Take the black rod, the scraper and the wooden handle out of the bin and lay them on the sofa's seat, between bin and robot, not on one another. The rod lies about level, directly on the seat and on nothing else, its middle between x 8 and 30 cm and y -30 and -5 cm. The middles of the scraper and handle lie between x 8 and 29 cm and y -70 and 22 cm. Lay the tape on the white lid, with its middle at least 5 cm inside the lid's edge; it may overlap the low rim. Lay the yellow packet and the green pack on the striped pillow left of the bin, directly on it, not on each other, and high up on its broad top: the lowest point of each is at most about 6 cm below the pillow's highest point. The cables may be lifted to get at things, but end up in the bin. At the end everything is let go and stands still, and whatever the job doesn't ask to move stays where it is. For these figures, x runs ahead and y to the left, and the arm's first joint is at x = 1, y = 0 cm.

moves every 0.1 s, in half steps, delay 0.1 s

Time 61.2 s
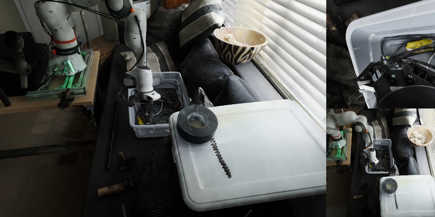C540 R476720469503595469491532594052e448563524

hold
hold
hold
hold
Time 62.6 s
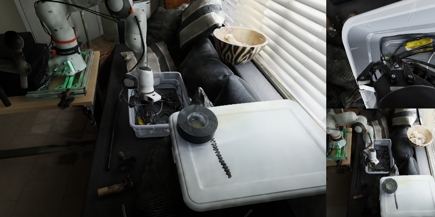C540 R477722470502595470492530595052e448564523

R520562473
R517552476
R515540480
R511526485
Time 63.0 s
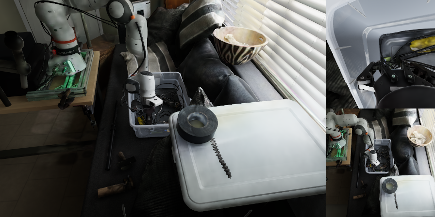C540 R479729468502595470491530595052e448570522

R509518489
R507514493
R507514493
R507514493
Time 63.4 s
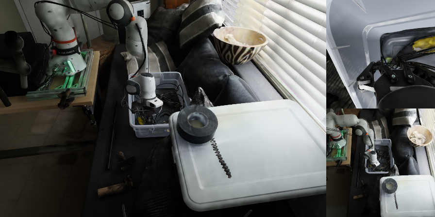C540 R480730467502595470491530595052e448572521

R505514494
R505512497499498498460
R503506498500500500460
R503502500500500500460
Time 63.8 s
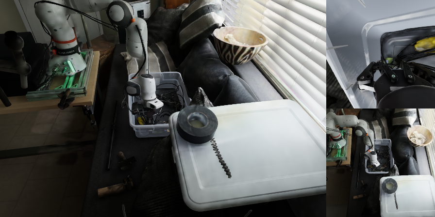C540 R480731466503595469491531595045e448574521

R498498501500500500462
R496498501500500500462
R496498501500500500462
R496498501
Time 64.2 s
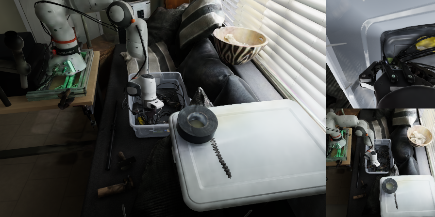C540 R481732466503595469491531595038e448574521

R496498501
R496498501
R496498501
R496498501
R496498501
R496498501
R496498501
R496498501
R496498501
R496498501
R496498501
R496498501
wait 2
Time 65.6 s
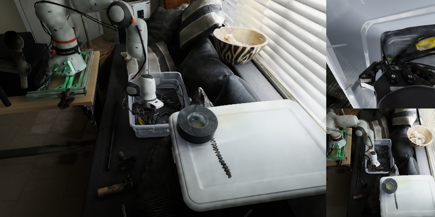C540 R481732466503595469491531595038e448574521

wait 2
R498486504
R499474508
R498436521
R503398532
R506354547
